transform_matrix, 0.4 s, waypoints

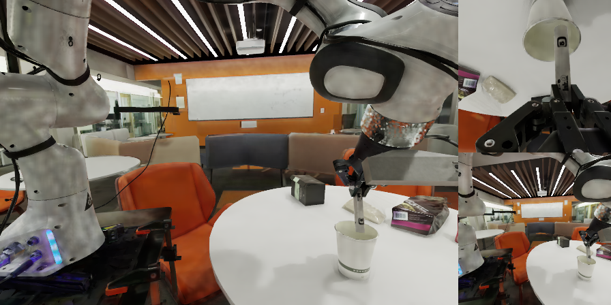R 647 -108 207, 16 55 -82, -96 28 0, 17. Camera 312 -527 385, 13 97 -18, 99 -14 -4
matrix: -0.234 -0.960 0.157 0.647 -0.787 0.281 0.548 -0.108 -0.570 0.005 -0.821 0.207; gripper: 0.017

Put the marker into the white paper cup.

matrix: -0.186 -0.969 0.160 0.659 -0.743 0.246 0.623 -0.097 -0.643 -0.003 -0.766 0.218; gripper: 0.000
